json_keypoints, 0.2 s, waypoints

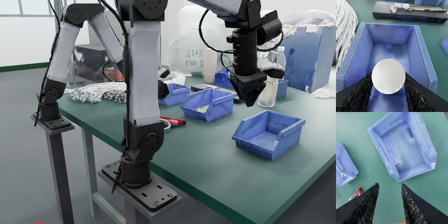R 349 -303 147, 33 8 -94, -45 -86 -23, 43. L 471 182 34, 80 -4 -60, -3 -100 3, 56. Camera -289 -683 357, 63 70 -33, 74 -67 0
{"right": {"points": [309.1, -311.9, 259.7, 363.0, -275.3, 154.1, 334.4, -329.9, 139.5]}, "left": {"points": [375.2, 186.6, 105.4, 470.0, 143.4, 34.6, 472.3, 219.8, 32.5]}}

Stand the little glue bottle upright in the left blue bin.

{"right": {"points": [302.4, -275.8, 255.4, 345.2, -240.5, 145.5, 329.0, -292.4, 136.3]}, "left": {"points": [374.6, 185.4, 111.3, 469.3, 142.1, 40.1, 471.6, 219.5, 38.3]}}
